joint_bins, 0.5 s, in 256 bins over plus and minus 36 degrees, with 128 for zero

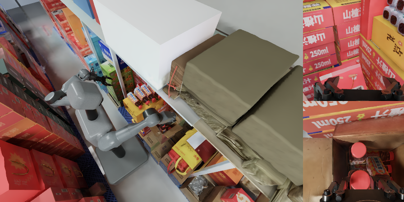R joints 50 78 -143 74 88 4 -42, 536 -177 384, -4 22 -97, 100 -2 -5, 38. L joints 133 -49 -113 -123 -52 35 49, 296 451 643, 76 -31 -57, -37 -93 1, 89. Camera 97 -615 1795, 30 46 -84, 83 -56 0

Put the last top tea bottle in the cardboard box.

116 125 135 121 121 124 132 0 128 128 128 128 128 128 128 255
